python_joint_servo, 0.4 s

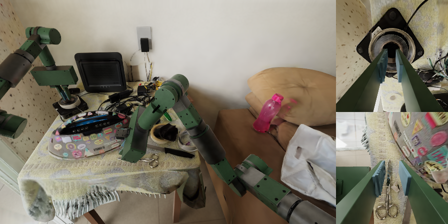R joints 154 -112 -123 -79 41 108 -27, 476 152 64, 14 51 -85, 99 -2 15, 24. L joints -161 -74 120 -47 -35 108 -16, 776 494 73, 6 1 -100, 10 -100 -1, 15. Torso joints 568. Base. Head 0 40. Camera 135 1 509, 77 0 -64, 1 -100 0
right.servo_j([2.688, -1.955, -2.141, -1.386, 0.712, 1.881, -0.473])
right.gripper.move(0.024)
left.servo_j([-2.819, -1.297, 2.097, -0.827, -0.610, 1.887, -0.275])
left.gripper.move(0.015)
torso.move(0.568)
base.move(0.000, 0.000, 0.000)
head.move(0.000, 0.696)

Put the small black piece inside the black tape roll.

left.servo_j([-2.831, -1.299, 2.098, -0.819, -0.610, 1.891, -0.273])
